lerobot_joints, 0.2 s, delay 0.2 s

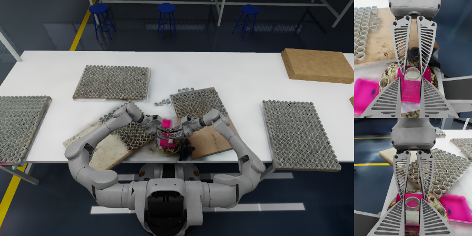R joints -54 -51 -33 -107 23 -32 69, 464 -12 145, -1 78 -62, 100 1 -1, 32. L joints 31 54 56 -115 -25 49 -63, 467 23 135, 0 -59 -81, -100 -1 1, 45. Camera -168 -18 1261, 57 -3 -82, -1 -100 2
{"right_j1.pos": -53.8, "right_j2.pos": -50.5, "right_j3.pos": -33.2, "right_j4.pos": -107.4, "right_j5.pos": 22.7, "right_j6.pos": -31.6, "right_j7.pos": 69.2, "right_grip.pos": 27, "left_j1.pos": 31.0, "left_j2.pos": 53.9, "left_j3.pos": 56.0, "left_j4.pos": -114.8, "left_j5.pos": -25.1, "left_j6.pos": 48.7, "left_j7.pos": -62.7, "left_grip.pos": 38}

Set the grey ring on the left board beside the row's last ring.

{"right_j1.pos": -53.8, "right_j2.pos": -50.6, "right_j3.pos": -33.1, "right_j4.pos": -107.5, "right_j5.pos": 22.8, "right_j6.pos": -31.6, "right_j7.pos": 69.2, "right_grip.pos": 23, "left_j1.pos": 31.1, "left_j2.pos": 52.8, "left_j3.pos": 56.2, "left_j4.pos": -115.6, "left_j5.pos": -25.0, "left_j6.pos": 50.1, "left_j7.pos": -61.9, "left_grip.pos": 38}
